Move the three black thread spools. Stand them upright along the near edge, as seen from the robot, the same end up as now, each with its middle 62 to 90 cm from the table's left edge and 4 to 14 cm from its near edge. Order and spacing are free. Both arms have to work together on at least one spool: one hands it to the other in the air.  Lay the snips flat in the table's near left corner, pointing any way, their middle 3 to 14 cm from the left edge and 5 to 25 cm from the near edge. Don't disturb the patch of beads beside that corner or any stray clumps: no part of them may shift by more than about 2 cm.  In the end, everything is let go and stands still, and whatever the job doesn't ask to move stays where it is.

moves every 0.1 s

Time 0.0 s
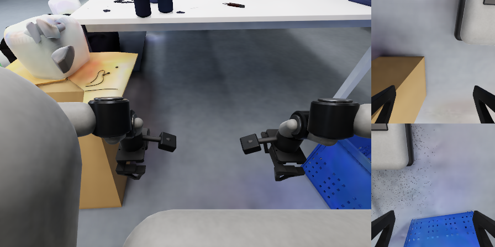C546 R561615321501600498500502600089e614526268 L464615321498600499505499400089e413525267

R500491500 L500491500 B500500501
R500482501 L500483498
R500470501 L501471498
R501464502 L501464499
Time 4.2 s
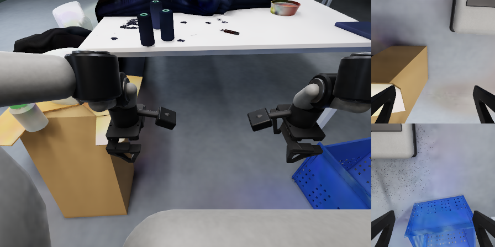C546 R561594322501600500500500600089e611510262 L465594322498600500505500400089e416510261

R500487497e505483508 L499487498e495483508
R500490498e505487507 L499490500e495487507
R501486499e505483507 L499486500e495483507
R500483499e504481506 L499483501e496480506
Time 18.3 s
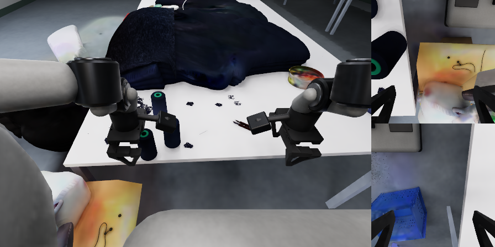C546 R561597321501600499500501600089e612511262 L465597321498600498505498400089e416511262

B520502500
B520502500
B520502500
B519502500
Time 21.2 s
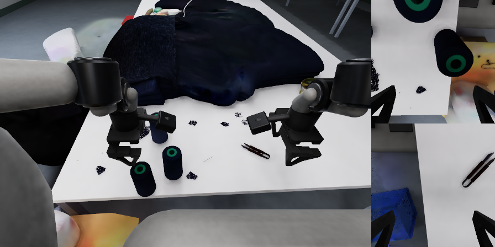C546 R561597321501600499500501600089e612511262 L465597321498600498505498400089e416511262

R484500503500497507500 L499500509501499493500
R467502507500494514500 L496502517501498486500
R456506509500493520500 L494504523501497480500
R447508510498491524500e497512519 L490506529501495476500
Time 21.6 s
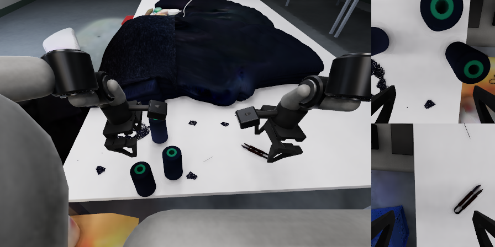C546 R549597324484599498493501600089e612514265 L465597327517599501505500400089e414512258

R443509510497490526500e495517524 L491507530501496474500
R440506512497490526500 L491507532502496473500
R438505513496490526500 L491507531502496473500
R441508509494491525500 L492507531503496473500
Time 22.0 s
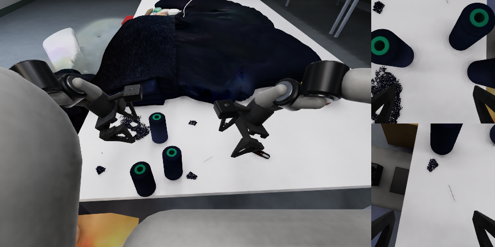C546 R524600330447584488477500597089e610526277 L460599342556583507511501401089e412518261

R443508507493491524500 L495506531503496472500
R451505505493491520500 L498506529502497473500
R460504503494493517500 L498507528502498474500
R472501501495495512500 L500505523502499478500
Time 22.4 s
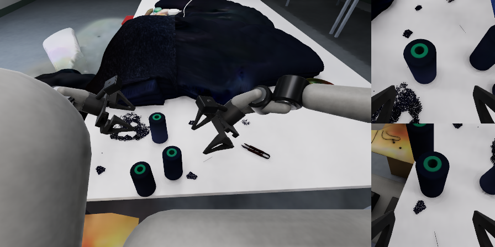C546 R506602333429567476467499595089e605540286 L457601355581557513516500401089e411531268

R481501500496496508500 L501505519502499482500
R490499500498498504500 L502502513502499487500
R495498499 L502500510502499491500
R499498498 L502499505501500495500
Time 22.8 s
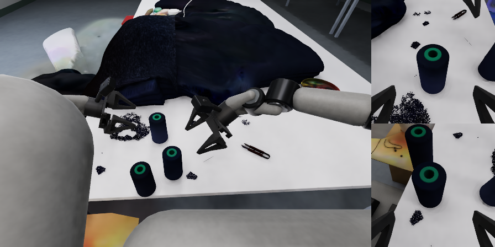C546 R502603333427563473465499594089e603544288 L457603359589544515517500402089e412540272

R499499499 L502497503
L502496502
R499499499 L502496502
L502496502
L501496501
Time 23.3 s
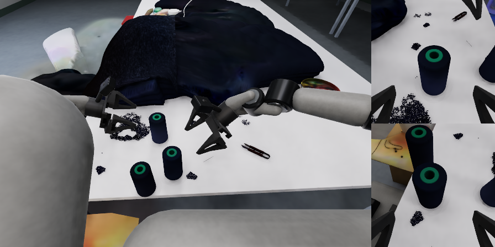C546 R502603333427562473465500594089e603544288 L457603360589543516517500402089e412541272

L501497501
L500498501
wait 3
R495503497 L506504501
R490508494 L512509501
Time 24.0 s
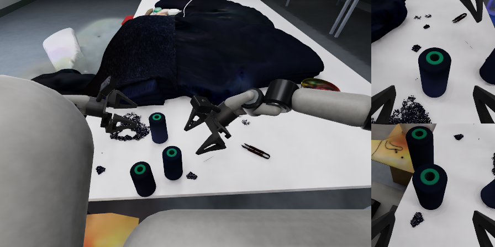C546 R501603332426562472464500593089e602545289 L459603360590541516517500401089e413542273

R479518489 L525518502
R473526486 L533526503
R472526486 L536525502
R475521491 L533522501
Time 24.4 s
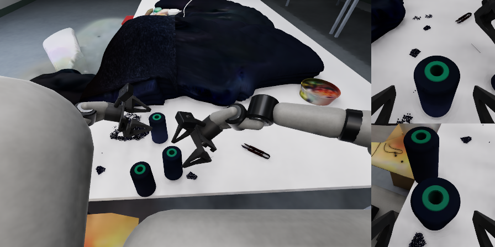C546 R491611327426561471464500593089e598552291 L470610363590541517518501402089e415547276

R483515496 L523514502
R488511496 L517509501
R495507500501501499460 L508507499499499502460
R499504501501501499460 L503505498499499502460
